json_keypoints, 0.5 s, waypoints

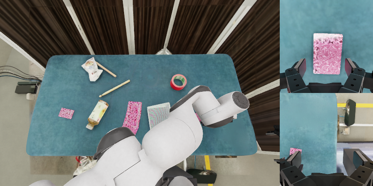R 236 -527 304, -2 -1 -100, -100 -1 2, 85. L 396 -391 49, 0 0 -100, -99 15 0, 64. Camera 239 -22 846, 35 1 -94, 2 -100 0
{"right": {"points": [237.6, -526.2, 423.6, 288.0, -527.1, 302.8, 183.1, -527.8, 304.6]}, "left": {"points": [396.2, -391.4, 169.3, 354.8, -384.9, 49.3, 438.0, -397.2, 49.4]}}

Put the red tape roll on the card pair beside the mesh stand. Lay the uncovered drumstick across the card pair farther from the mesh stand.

{"right": {"points": [246.7, -519.5, 418.7, 297.1, -520.4, 297.8, 192.2, -521.2, 299.6]}, "left": {"points": [417.0, -334.8, 239.1, 384.8, -332.8, 119.0, 449.8, -335.3, 119.1]}}
